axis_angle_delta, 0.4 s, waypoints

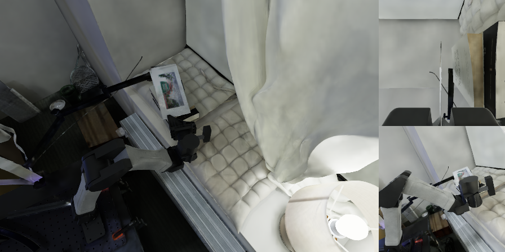R 435 155 187, 28 96 -2, -1 -2 -100, 1. Camera 297 -271 891, 24 43 -87, 88 -48 0

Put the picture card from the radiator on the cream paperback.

position: 1.0 0.3 0.1; rotation: 0.47 0.28 0.84 2.4; gripper: 0.0
